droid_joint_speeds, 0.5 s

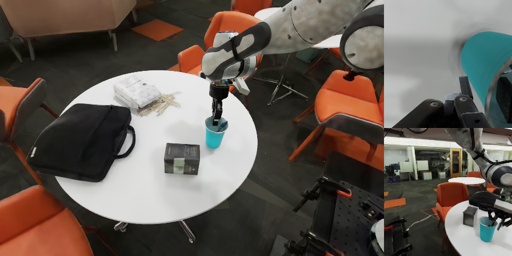R joints -9 55 -12 -84 23 126 -64, 631 -185 97, -12 19 -97, -50 83 23, 28. Camera 396 462 739, 32 -62 -71, -85 -52 7

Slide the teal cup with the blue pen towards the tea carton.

[0.00, -0.01, 0.00, -0.02, 0.00, 0.01, 0.00, 0.90]
